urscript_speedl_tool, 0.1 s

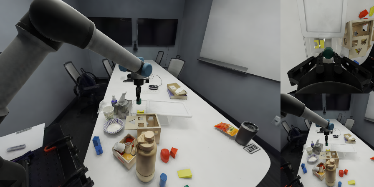R -15 402 709, -2 98 -20, -9 -20 -98, 35. Camera 592, 0 45 89, 100 0 0

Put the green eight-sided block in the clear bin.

speedl(in_tool([-0.002, -0.004, 0.204, 0.00, 0.00, 0.00]), a=5)
rq_move(254)
